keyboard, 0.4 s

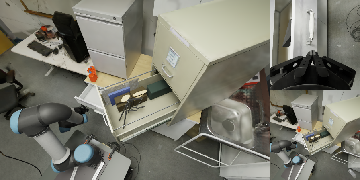R -483 1165 534, 51 74 44, -31 63 -71, 1. Camera 1114, -1 83 55, 100 1 0

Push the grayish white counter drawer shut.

> d20 f28 w31 i3 l1 x1
